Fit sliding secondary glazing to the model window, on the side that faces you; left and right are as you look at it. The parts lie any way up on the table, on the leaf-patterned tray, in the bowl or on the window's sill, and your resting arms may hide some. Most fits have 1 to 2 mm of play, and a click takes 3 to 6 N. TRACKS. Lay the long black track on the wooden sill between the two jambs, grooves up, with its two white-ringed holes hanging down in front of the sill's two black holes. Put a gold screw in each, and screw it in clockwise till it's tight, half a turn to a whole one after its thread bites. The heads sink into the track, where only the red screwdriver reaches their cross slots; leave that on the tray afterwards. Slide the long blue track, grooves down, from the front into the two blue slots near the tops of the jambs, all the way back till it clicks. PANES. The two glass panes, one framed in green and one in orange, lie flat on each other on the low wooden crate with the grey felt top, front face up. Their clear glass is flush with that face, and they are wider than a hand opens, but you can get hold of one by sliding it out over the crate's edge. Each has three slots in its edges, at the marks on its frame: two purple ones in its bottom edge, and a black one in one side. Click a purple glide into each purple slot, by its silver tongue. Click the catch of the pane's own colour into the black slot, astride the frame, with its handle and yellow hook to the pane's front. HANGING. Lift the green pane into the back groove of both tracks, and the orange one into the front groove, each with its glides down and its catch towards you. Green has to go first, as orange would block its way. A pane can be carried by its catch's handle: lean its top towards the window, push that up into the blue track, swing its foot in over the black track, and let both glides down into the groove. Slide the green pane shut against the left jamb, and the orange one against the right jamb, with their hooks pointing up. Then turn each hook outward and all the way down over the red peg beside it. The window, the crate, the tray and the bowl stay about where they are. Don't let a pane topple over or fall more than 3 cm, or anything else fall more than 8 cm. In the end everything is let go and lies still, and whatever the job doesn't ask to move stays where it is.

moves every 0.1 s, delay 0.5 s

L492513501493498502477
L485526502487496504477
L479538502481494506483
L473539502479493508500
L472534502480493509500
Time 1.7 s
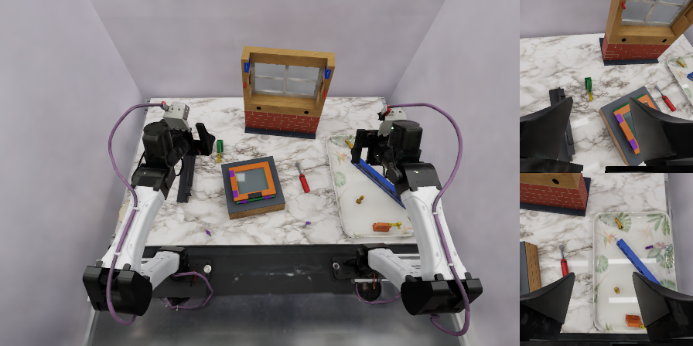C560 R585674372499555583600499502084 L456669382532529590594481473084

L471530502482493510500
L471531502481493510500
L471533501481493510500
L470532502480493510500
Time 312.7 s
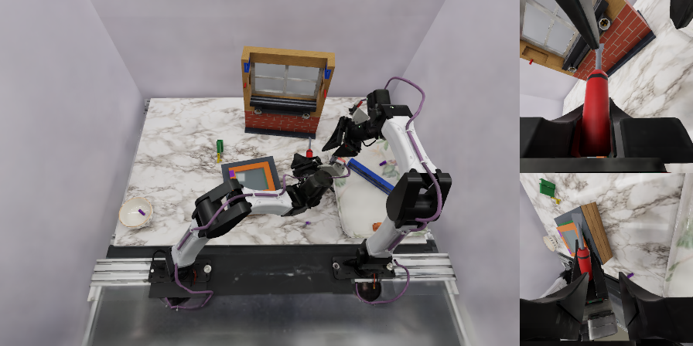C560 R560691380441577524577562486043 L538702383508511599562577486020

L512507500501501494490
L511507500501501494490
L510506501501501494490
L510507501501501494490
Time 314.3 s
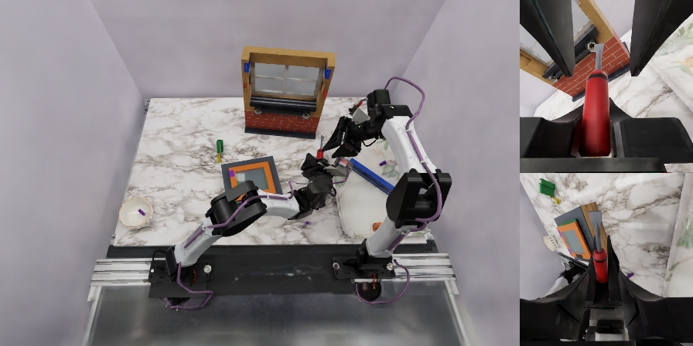C560 R560691380441577524577562486043 L549704385516500599578561487020

hold
hold
hold
hold
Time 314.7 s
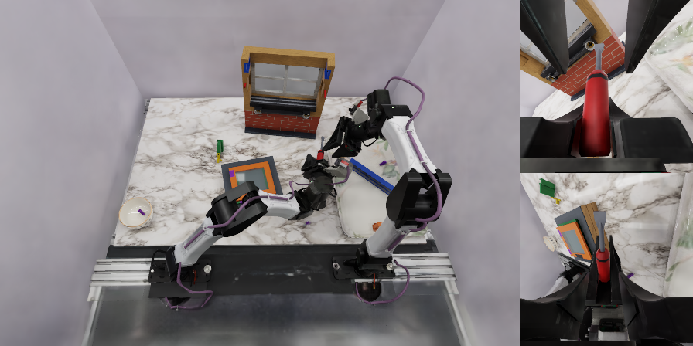C560 R560691380441577524577562486043 L550705385516501599578561487020

R495506502
R491511503499499499500
R489515505
R489517504
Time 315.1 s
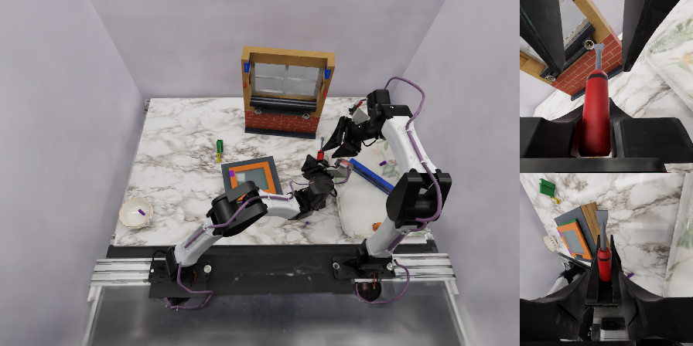C560 R560691381441577524577562486043 L550706385516501599577562486020

R488517502497499499500
R491515499497499499500
R492514499
R492514498
R491515498
R491516498
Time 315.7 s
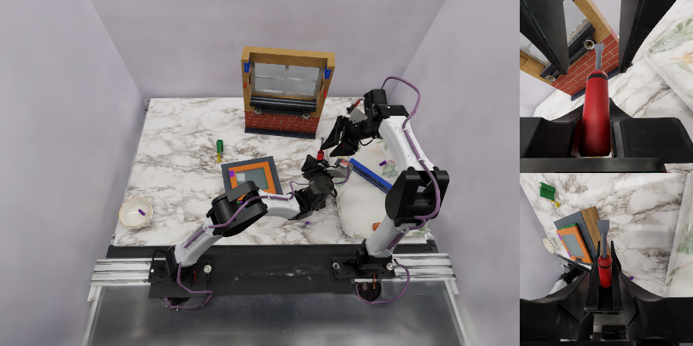C560 R558693383442578525577562487043 L550706385516501599577562486020

R493513498
R495511497
R496509497
R496508496
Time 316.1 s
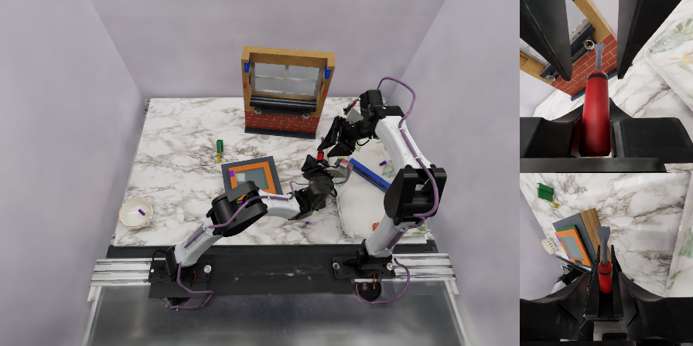C560 R557695384442578524578562487043 L550706385516501599577562486020

R496508495
R496508495
R497507495
R498504497
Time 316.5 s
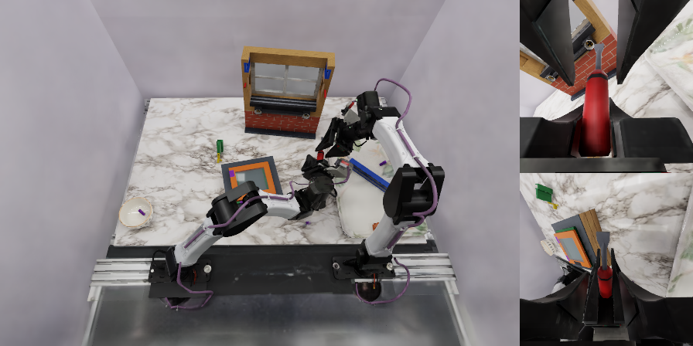C560 R556697384442578524578562486043 L550706385516501599577562486020

R499502499
hold
R500500500500500500460
R500500500500500500460
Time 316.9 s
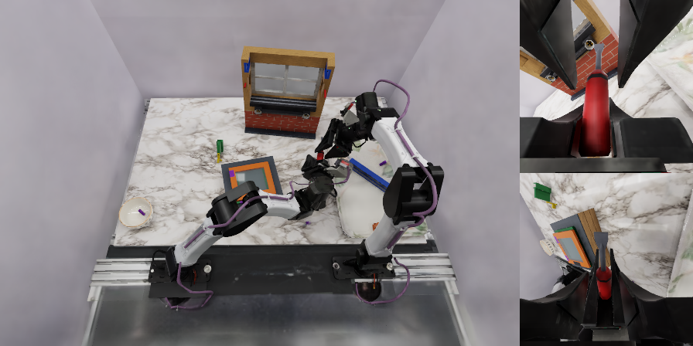C560 R555698384442578523578561486043 L549706385516501599577562486020

R500500500500500500471
R501500500500500500479
R501500500500500500479
R501500500500500500479
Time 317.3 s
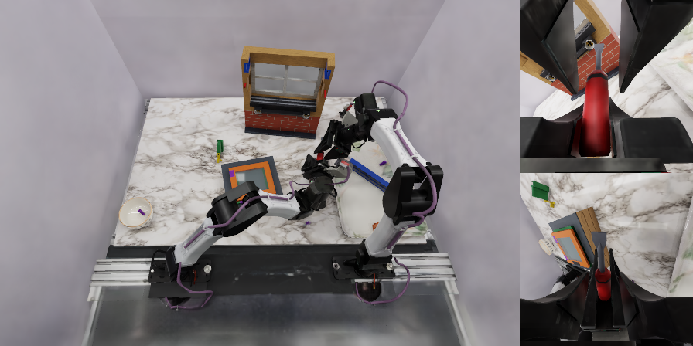C560 R555699383443579522578561486036 L549706385516501599577562486020

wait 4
L498499489500500500520
L496499479500500500520
L495499478500500500519
L494500476
L491494480
L490490482
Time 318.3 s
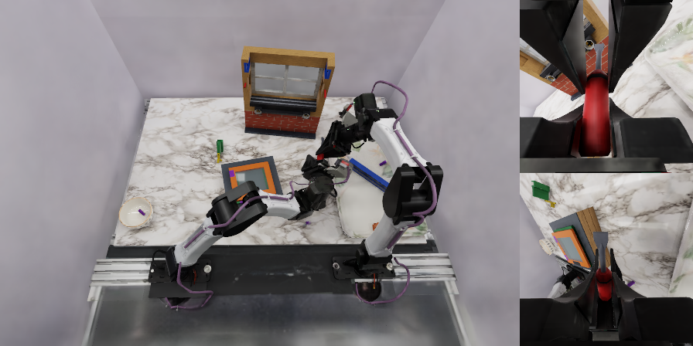C560 R555699383442579522578561486022 L550706385516501599577562486020

R499498500 L490489483
R499498500 L492489485
L491490488
L491492490
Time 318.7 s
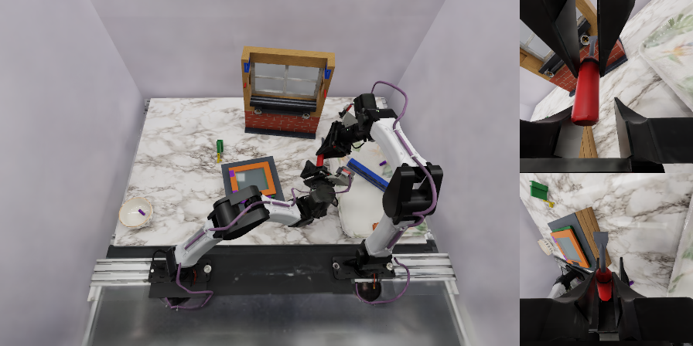C560 R555699383443579522578561486022 L550708379517502599577562486039

L491492490
L491492489
L492492491
L492492494
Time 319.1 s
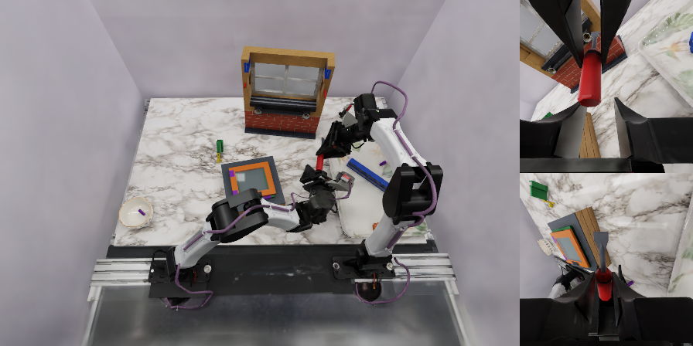C560 R555699383443579522578561486022 L549707374517501599577562486039

L493492498
L493493499
L493493499
L493493499
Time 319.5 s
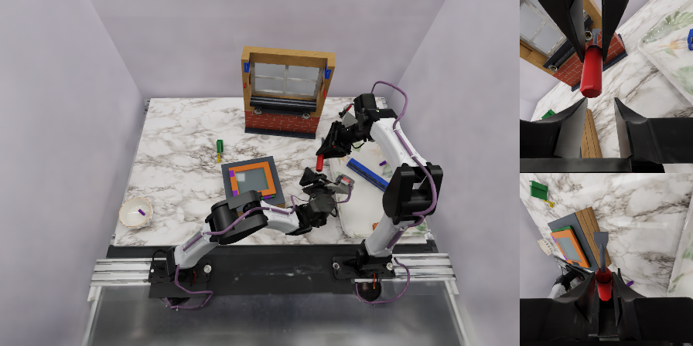C560 R555699383443579522578561486022 L549707371516501599577562486039

L494493499
L497495500
hold
L499505500
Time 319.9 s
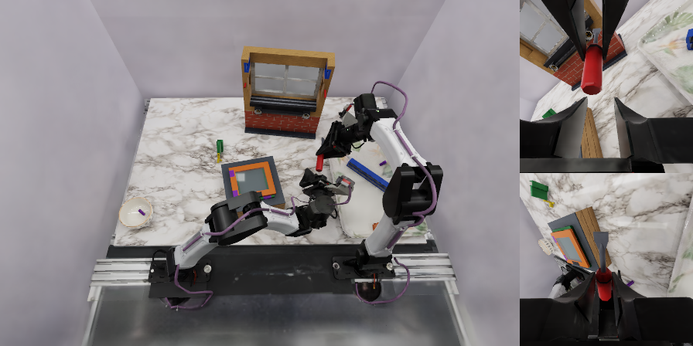C560 R555699383443579522578561486022 L549707371516501599577562487039

L500506500
L500506500
L500504500
L501503500
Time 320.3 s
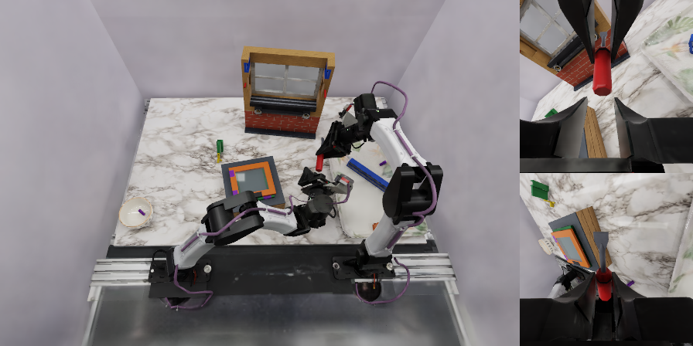C560 R555699383442579522578561486022 L547704370516500599578561487039

L501503500
L501502500
L501502500
L501502500
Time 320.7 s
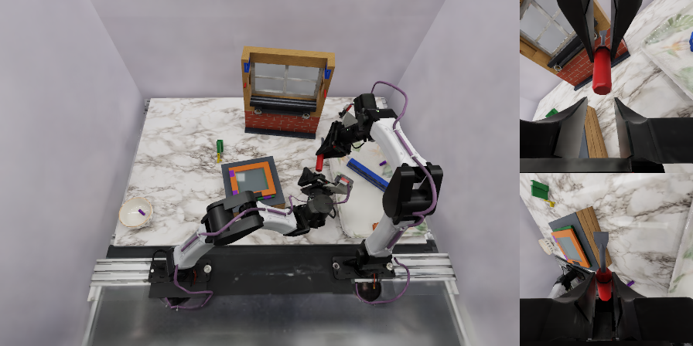C560 R555699383442579522578561486022 L547704370516501599578562487039

L501502500
hold
L501502500
L501502500
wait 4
R513493497499501494490
R527486494498501488490
R534483492498501484490
R545487487496501479490
R550495481493501476490
R545500479492500478490
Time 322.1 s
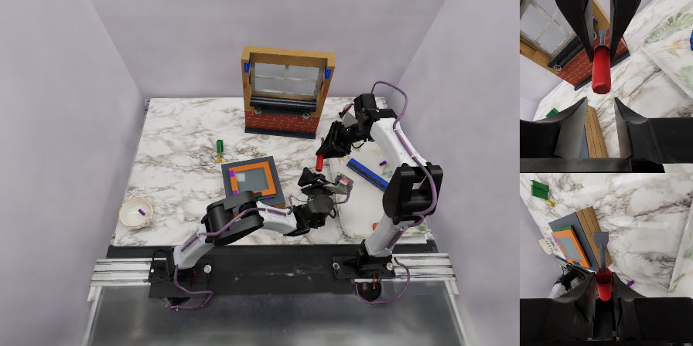C560 R555699383442579522578561486022 L547705370516501599577562487039

R543514478492499478490
R542528477491498479490
R541535478491498479490
R539541478492498481490
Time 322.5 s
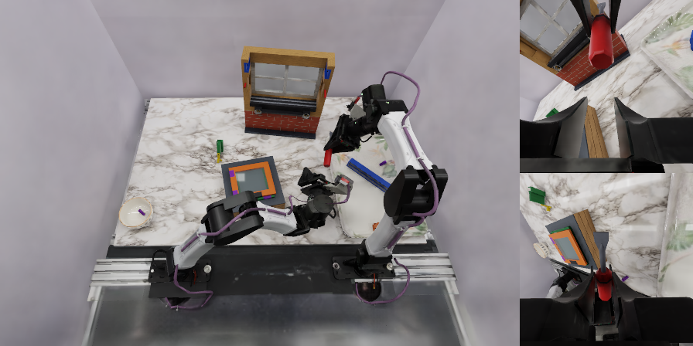C560 R562692383452584525584553485022 L547705370516501599577562487039

R535542481494497482490
R533543484496497484490
R526530490500497487490
R527529493501497487490
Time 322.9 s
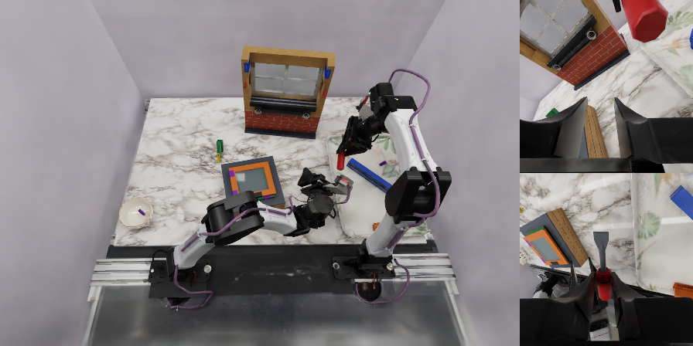C560 R572694380466592521591537483022 L547705370516501599577562486039

R528530493501497486490
R530536490500497485490
R526529491500498487490
R526530492500498488490
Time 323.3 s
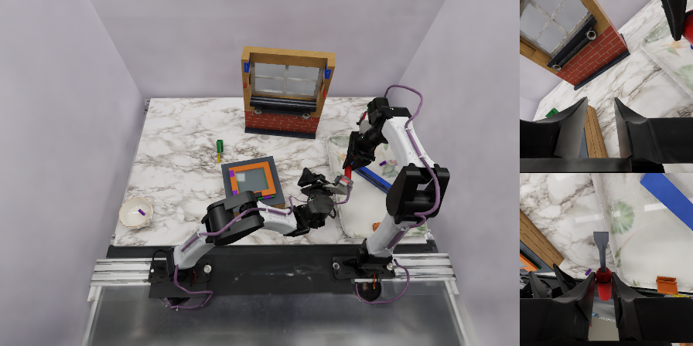C560 R580707373478597510595524481022 L547705370516501599577562486039

R525529495501498488490
R524532493500498489490
R523529492499498489490
R518520495499498491490
